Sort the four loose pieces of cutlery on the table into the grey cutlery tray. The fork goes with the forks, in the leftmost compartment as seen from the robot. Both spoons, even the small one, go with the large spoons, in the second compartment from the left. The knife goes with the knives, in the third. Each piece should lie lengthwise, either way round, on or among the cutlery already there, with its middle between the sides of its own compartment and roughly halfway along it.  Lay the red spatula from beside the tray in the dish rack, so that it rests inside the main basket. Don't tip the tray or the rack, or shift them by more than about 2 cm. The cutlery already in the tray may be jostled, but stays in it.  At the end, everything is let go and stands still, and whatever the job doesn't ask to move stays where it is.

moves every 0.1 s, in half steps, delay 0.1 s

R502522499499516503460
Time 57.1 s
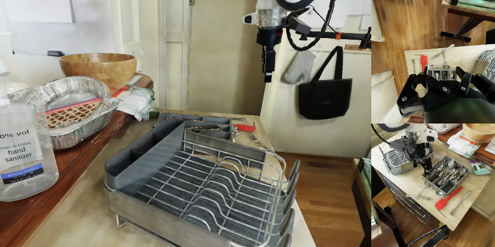C525 R570548447516598511481514403084e640437362

R503546498500532507460
R505568497499546510460
R508580498498554513460
R508584498496558514463
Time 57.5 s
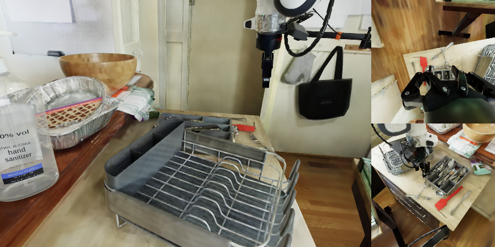C525 R571553446515598509468513406058e638437364

R506582499496558514472
R506580499499558514482
R506578499499558514491
R506578499499558514500
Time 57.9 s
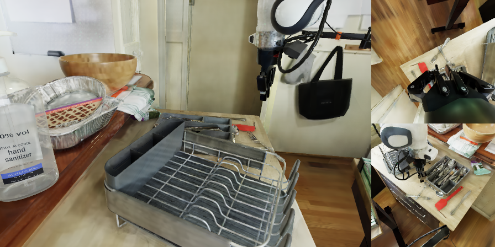C525 R572565446511599504443510419025e633438367

R508578498498560513500
R509574499498560513500
R509572499498560513500
R511574498500556512500
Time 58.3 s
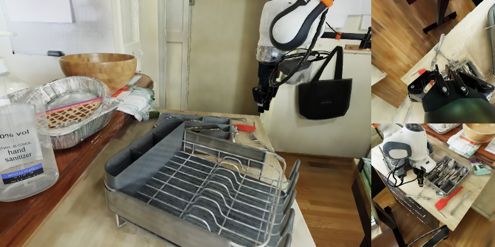C525 R572577445506600500422505438025e629440371

R514576496500552512500
R512556497501536509500
R517552497500522504500
R517546497502514503500
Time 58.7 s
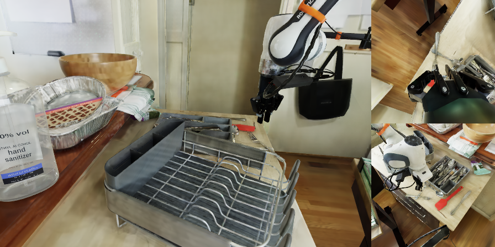C525 R574587444501600499410501456025e624442375

R516542495501510502500
R516540495501506502500
R512534497
R510528497
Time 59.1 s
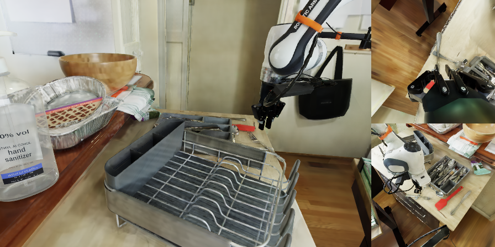C525 R576593444502600499409501459025e621444377

R508524498
R507522496
R507520496
R509520495
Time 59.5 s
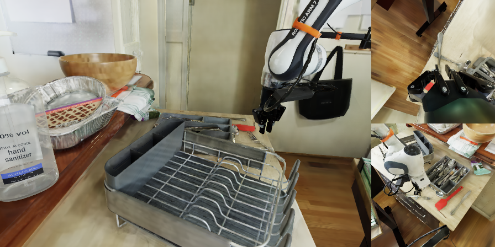C525 R577596444502600500408502461025e619445379

R507516496
R505512497
R503506498
hold
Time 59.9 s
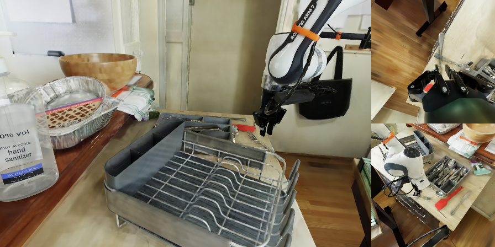C525 R578599444502600500408502461025e618446380

hold
hold
hold
hold
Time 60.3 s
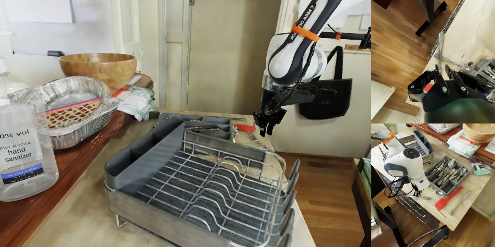C525 R578599444501600500408501460025e618446380

hold
hold
hold
hold
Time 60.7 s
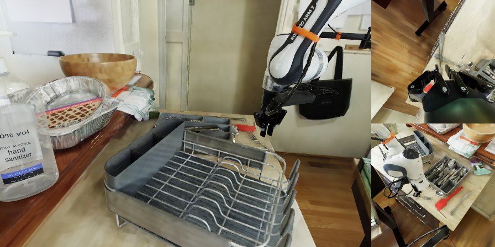C525 R578599444501600500408500460025e618446380

R498522497
R500546496
R500556496498500501500
R502560499
R500550504
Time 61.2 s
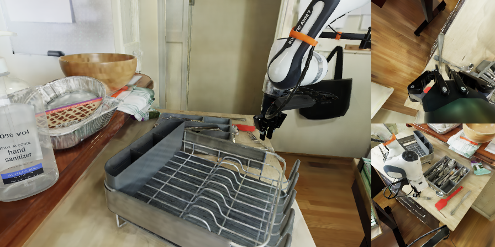C525 R578603442499600499408499460025e616448382

R498540508
R494528510
R493524511
R491518512
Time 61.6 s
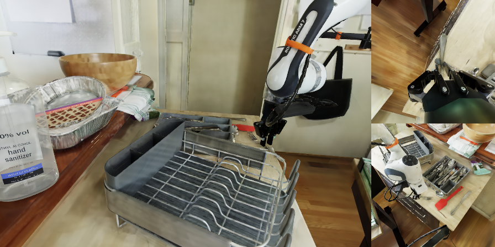C525 R579608441499600499408499460025e614450385

R493516511
R493514511
R493512511
R493510511
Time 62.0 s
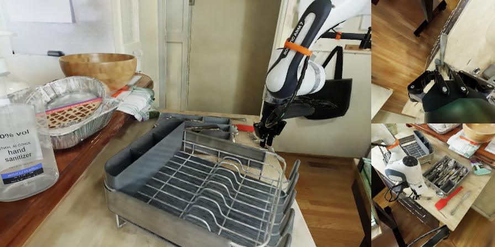C525 R579609441499600499408499460025e613451386

R493510511
R493508509
R497508506
R498504504500500500474
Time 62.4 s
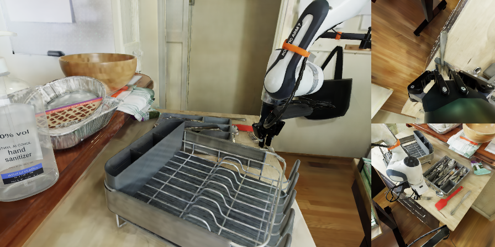C525 R578610443499600499408499460025e612452387

R500504500500500500474
R501502497500500500476
R505502497500500500486
R505498497499500498491
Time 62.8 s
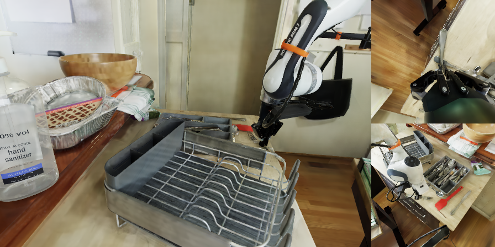C525 R577610443499600500408499460009e612452387

R505492497499500498491
R505482497499500498491
R505472497
R505438497
R507404496499496498491
R506388494498482501491
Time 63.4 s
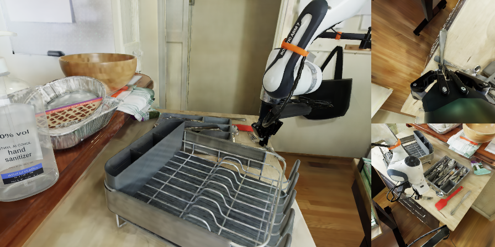C525 R577608444499600500409499460009e613451386

R505384488497470502491
R508392482495460503491
R515400477492454502491
R520428479494466501491
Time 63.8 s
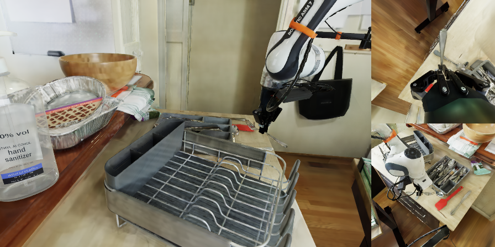C525 R575596445497600498415497447009e619446380

R522450482497478499491
R522468482499488498491
R521480481498494497491
R521484481
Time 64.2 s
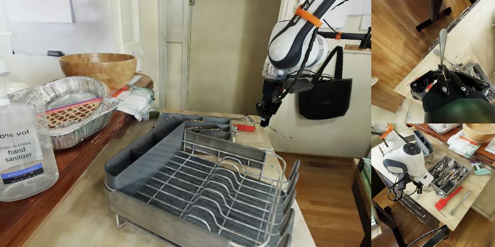C525 R575590445496600497421495438009e624443377

R520482483
R515482486
R511482491
R505488492
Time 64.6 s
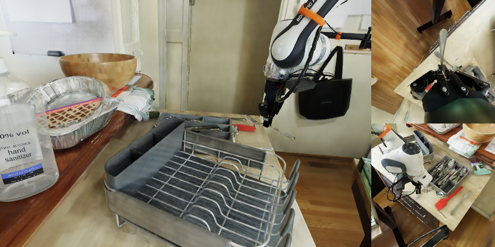C525 R577589444498600496423495437009e625443377

R500494496
hold
R496504500
R496506500
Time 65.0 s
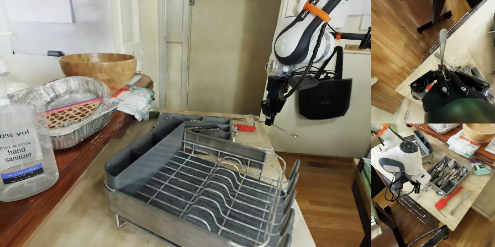C525 R579587443497600496423495437009e627441375

R497506502
R498506504
R499506505
R499506505
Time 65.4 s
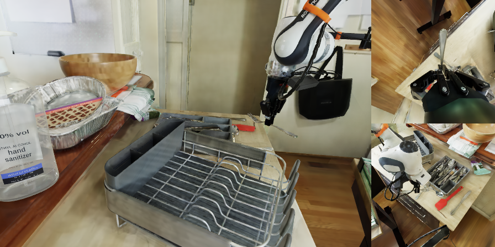C525 R578587442497600496422495437009e627441375

R499506505
R498504504
R498504504
R497502506
R497500506
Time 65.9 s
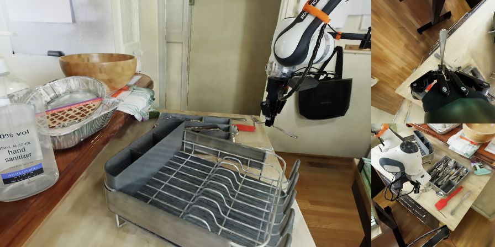C525 R579588442498600495422495437009e627442375

R497500506
R498500504
hold
hold
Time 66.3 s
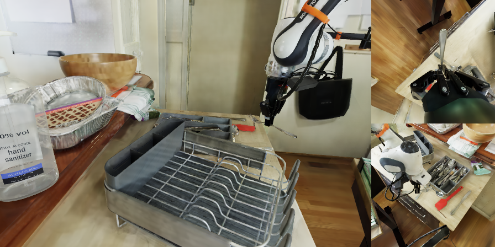C525 R578588443498600495422495437009e626442375

hold
R470498497501488502491
R440496493499478503491
R422494490498470504491
R409496487495464503491
R405496484492462502491
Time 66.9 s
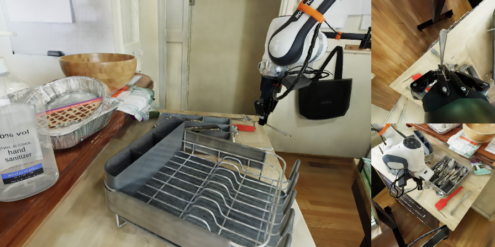C525 R571587442497600497428496431009e624442375

R409498484490464503491
R408498485490462503491
R404498482489462504491
R408498482489464504491
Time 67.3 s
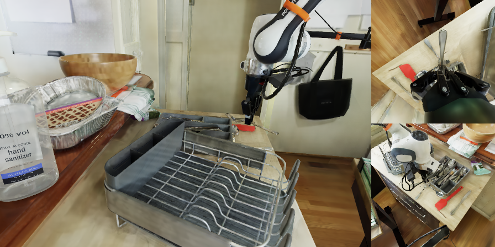C525 R558586441498600495441495419009e619445377

R405498481489466504491
R403500481489466504491
R404502480489468504491
R402504479489470504491
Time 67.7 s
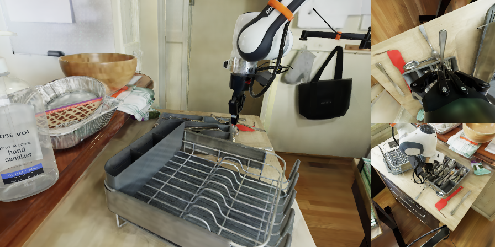C525 R544585439498600493455493411009e613448379

R400508480489472504491
R398508481490474503491
R396510480490476503491
R396510480490476503491
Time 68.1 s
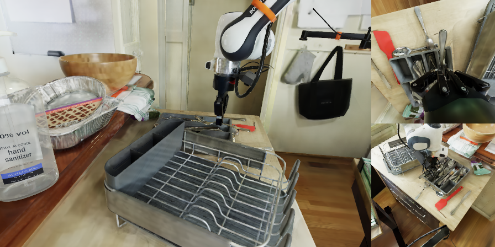C525 R530586437498600491466491406009e607452381

R397510482490476503491
R398516484490476503491
R399520485490474503491
R406524486490474503491
